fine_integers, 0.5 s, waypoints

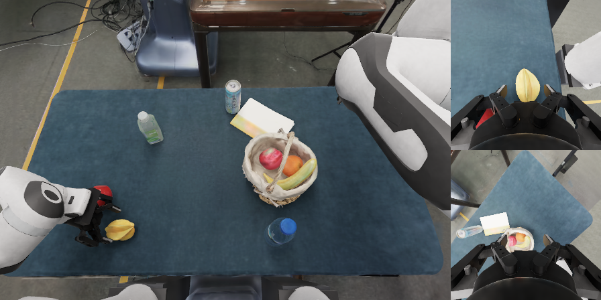R 462 -324 340, 9 -4 -100, -73 -68 -3, 85. L 232 336 63, -16 -44 -88, -98 2 17, 85. Camera 131 -24 854, 41 2 -91, 1 -100 -2
46231,-32395,34039,28743,-12484,1497,8482,23222,33601,6294,19157,-18804,2694,8478

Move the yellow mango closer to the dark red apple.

46242,-32361,34119,28725,-12516,1505,8480,22201,32717,2752,18979,-18945,2340,8096
